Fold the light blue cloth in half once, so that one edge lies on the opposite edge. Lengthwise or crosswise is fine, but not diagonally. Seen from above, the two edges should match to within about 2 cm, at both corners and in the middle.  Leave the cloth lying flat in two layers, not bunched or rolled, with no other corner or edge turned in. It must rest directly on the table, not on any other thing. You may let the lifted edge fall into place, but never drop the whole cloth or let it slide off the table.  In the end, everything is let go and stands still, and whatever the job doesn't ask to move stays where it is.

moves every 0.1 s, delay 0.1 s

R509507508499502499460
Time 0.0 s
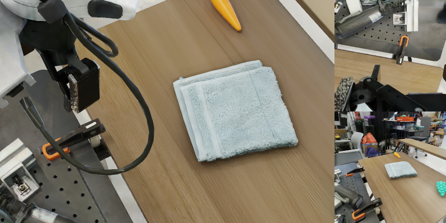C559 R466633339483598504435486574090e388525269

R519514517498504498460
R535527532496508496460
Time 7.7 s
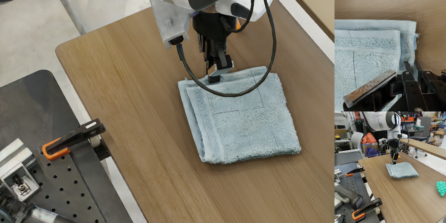C559 R523700386503598481478519596009e461557332

R499442474516499503491
R496442476516498502491
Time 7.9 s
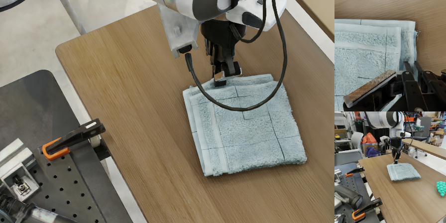C559 R525694380500599489479511597009e461551325

R495444477517498502491
R495450476518498501491
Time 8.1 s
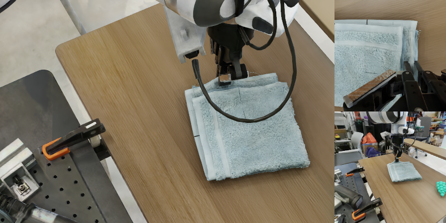C559 R526687377498600496479503598009e460546319

R496455475518498501491
R497464474518498501491
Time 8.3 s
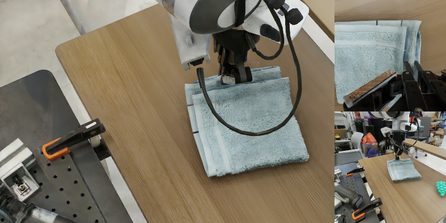C559 R526684375496600502479497598009e459543315

R498472474517498501491
R500480475517498500491
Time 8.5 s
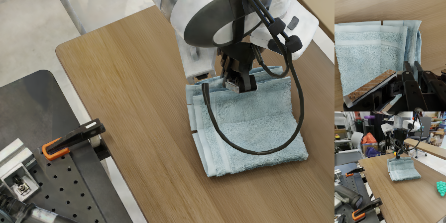C559 R526680371493599511480488597009e459540309

R501485475516498499491
R502488477516498499491
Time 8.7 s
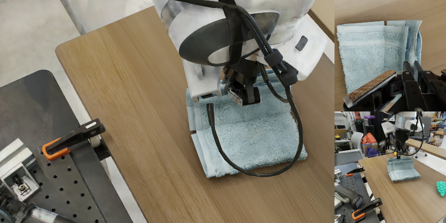C559 R526679367491598519480480596009e459539304

R502490477515498498491
R503491478514499498491
